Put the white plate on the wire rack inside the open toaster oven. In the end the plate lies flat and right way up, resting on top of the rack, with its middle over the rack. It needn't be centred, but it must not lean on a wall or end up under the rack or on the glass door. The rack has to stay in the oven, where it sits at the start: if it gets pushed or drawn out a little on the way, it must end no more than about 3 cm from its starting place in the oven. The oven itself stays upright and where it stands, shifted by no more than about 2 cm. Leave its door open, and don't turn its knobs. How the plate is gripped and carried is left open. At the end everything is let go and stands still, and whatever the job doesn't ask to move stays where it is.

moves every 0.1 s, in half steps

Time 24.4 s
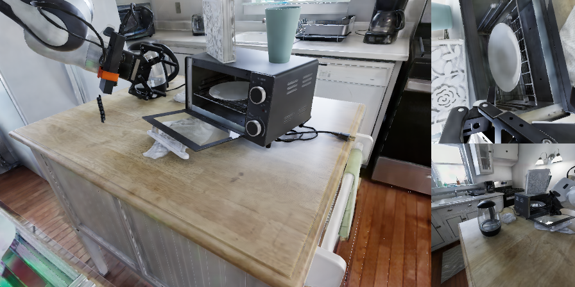C532 R466553426586545525457589487088e347449361

R498498506
R498498506
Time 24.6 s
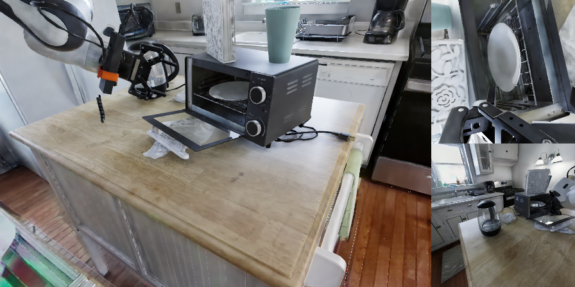C532 R466553426585546525456589487088e347449361

R500498504
R500498504
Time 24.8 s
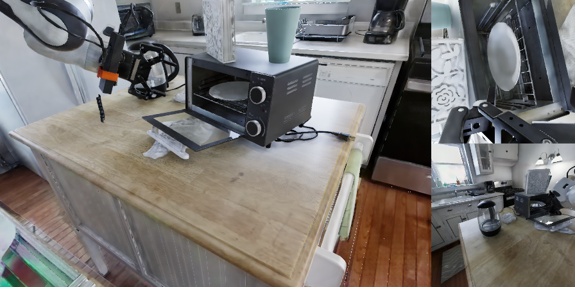C532 R465553426585546525456589487088e347449361

R501498503
hold
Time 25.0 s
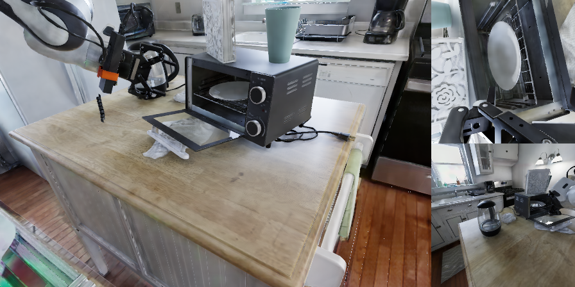C532 R465553426585546525456589487088e347449361

hold
hold
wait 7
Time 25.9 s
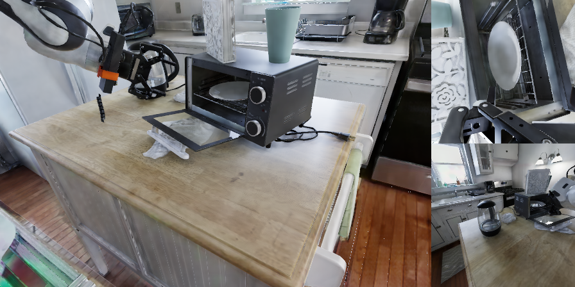C532 R465553426585545525456589487088e346449361

hold
hold
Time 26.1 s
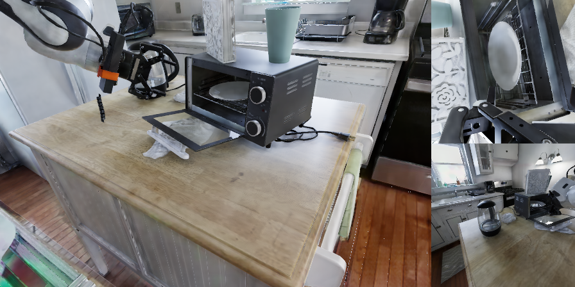C532 R465553426585545525457589487088e346449361

hold
hold
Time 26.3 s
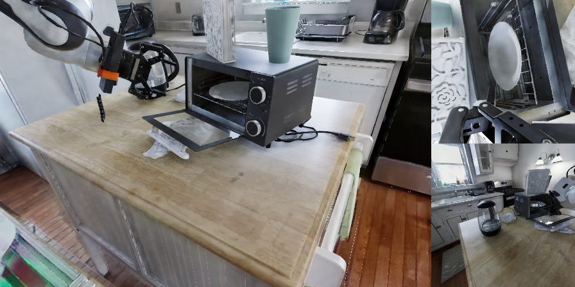C532 R465553426585545525457589487088e346449361

done
